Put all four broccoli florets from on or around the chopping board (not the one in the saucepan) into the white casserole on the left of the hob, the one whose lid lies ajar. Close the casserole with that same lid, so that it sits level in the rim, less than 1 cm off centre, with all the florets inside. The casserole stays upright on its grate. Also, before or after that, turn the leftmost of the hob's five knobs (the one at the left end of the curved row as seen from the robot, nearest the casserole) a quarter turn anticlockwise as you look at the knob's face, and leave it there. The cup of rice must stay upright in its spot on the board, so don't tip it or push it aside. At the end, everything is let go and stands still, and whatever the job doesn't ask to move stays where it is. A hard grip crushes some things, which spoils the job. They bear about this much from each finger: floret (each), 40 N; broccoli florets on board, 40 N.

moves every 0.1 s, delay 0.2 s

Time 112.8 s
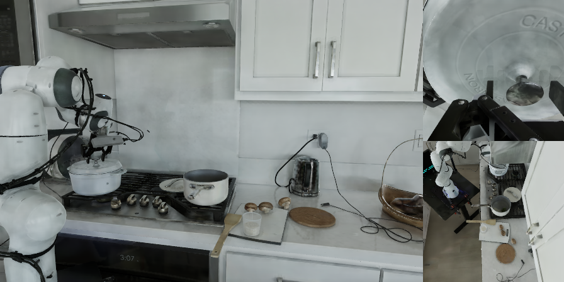C510 R359582571472591530428500431066e385495436

R501498501
R500498501
R500498501
R500498501
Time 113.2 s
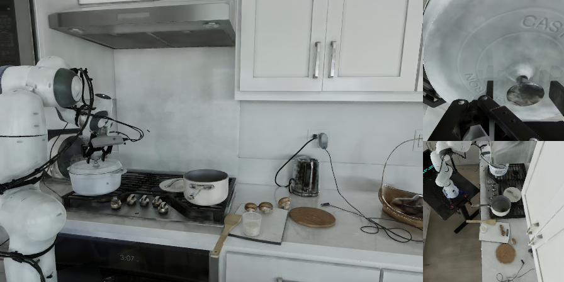C510 R360582571472591530427500431066e385495436

hold
hold
hold
R502493497
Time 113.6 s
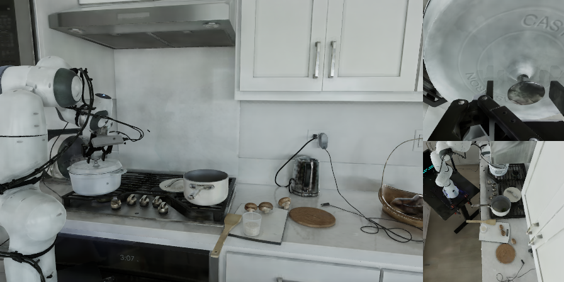C510 R360582571472591530427500431066e385495436

R504487495
R509469488499499500512
R514453481498499500512
R515444477499499501516
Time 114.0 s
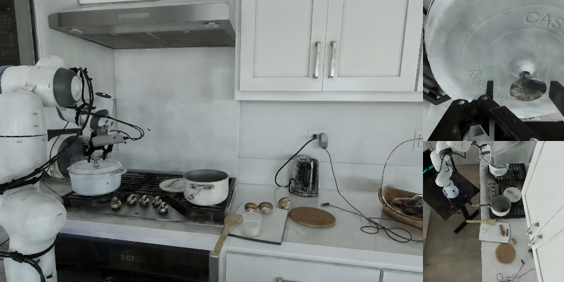C510 R361579572473591530427501432069e384495434

R515442476499499501507
R510455478500498502509
R506469482499497502500
R502485488499497502500
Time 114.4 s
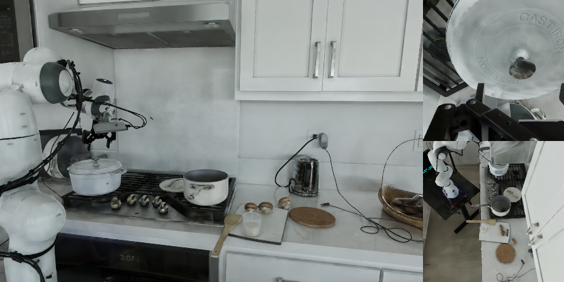C510 R366565568474592530426502433085e381493428

R499495492499496503500
R498500495499496503500
R497501496499496503500
R497501496499496503500
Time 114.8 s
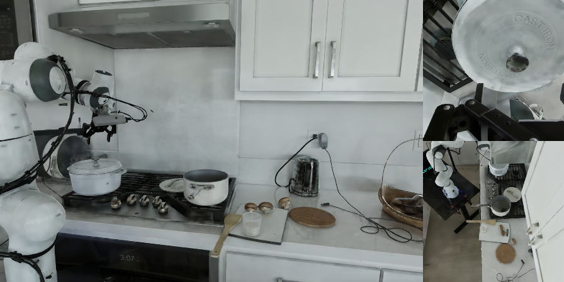C510 R367559565475592531426502433087e379493425

R497501496499496503500
R498500497500497502500
R498500499
R498500499
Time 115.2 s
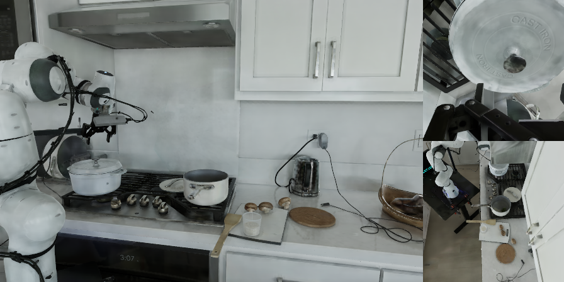C510 R367559564473592529427500432087e380493425

R498500499
hold
hold
hold
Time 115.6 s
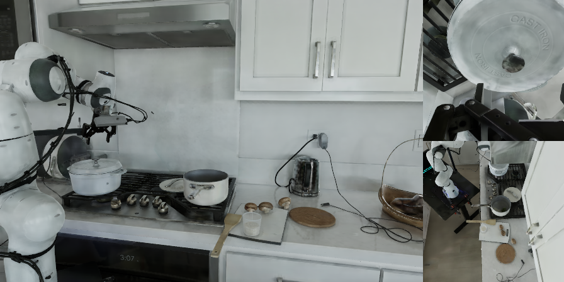C510 R367559564472591529428500431087e380493425

hold
hold
hold
hold
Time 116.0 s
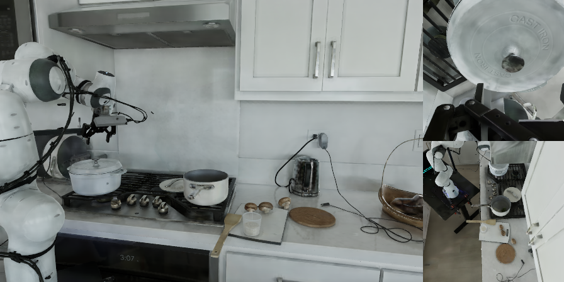C510 R367559564472591529428500431087e379493425

hold
hold
hold
hold
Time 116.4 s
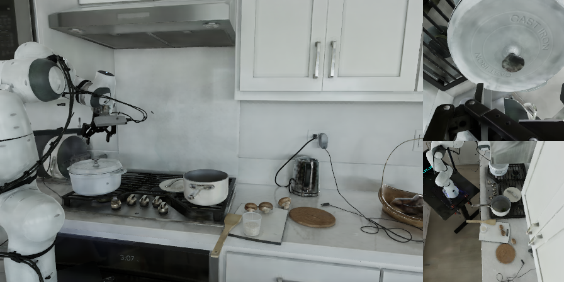C510 R367559564472591529428500431087e379493424

hold
hold
hold
hold
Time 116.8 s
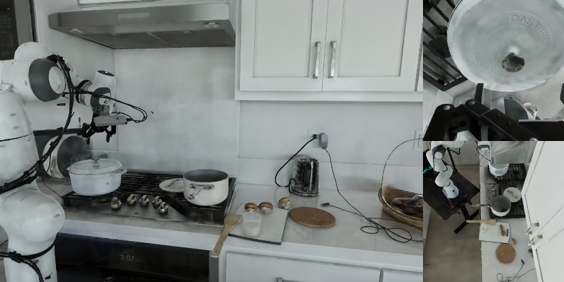C510 R367559564472591529428500431087e379493424

done
